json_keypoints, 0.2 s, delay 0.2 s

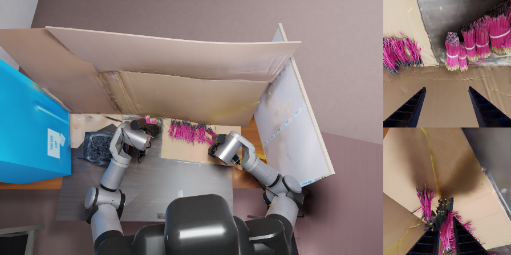R 407 -154 81, 23 4 -97, -66 74 -13, 22. L 529 149 131, 40 -11 -91, 25 97 -1, 70. Camera 124 -14 1261, 31 -3 -95, -12 -99 -1
{"right": {"points": [379.1, -158.4, 197.3, 420.5, -169.5, 83.3, 393.1, -138.6, 78.0]}, "left": {"points": [481.2, 162.0, 240.4, 539.6, 192.2, 130.5, 517.6, 105.2, 131.5]}}

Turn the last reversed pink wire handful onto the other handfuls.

{"right": {"points": [383.9, -93.4, 209.8, 443.7, -100.3, 104.3, 408.2, -99.9, 90.9]}, "left": {"points": [481.2, 161.9, 240.4, 539.6, 192.1, 130.5, 517.6, 105.1, 131.5]}}
